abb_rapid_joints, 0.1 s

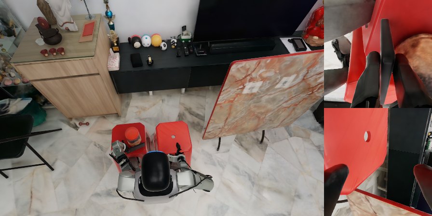R joints 0 -49 53 -18 -39 44 -4, 260 -153 121, 85 6 -52, 52 2 86, 72. L joints -30 2 42 29 -93 12 83, 281 210 83, 15 -23 -96, 93 37 5, 12. Camera -129 -22 1289, 54 -3 -84, -5 -100 0
T_ROB_R: MoveAbsJ [-0.3,-49.1,53.5,-18.4,-38.6,44.0,-4.3], vmax, fine, tool0;
T_ROB_R: g_MoveTo 72.1;
T_ROB_L: MoveAbsJ [-30.2,2.2,42.4,28.9,-93.1,11.8,83.3], vmax, fine, tool0;
T_ROB_L: g_MoveTo 12.3;

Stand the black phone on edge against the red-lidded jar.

T_ROB_R: MoveAbsJ [-0.2,-49.7,52.8,-18.4,-38.6,44.0,-4.3], vmax, fine, tool0;
T_ROB_R: g_MoveTo 73.0;
T_ROB_L: MoveAbsJ [-30.8,2.8,42.0,29.5,-92.9,12.0,84.2], vmax, fine, tool0;
T_ROB_L: g_MoveTo 0.0;
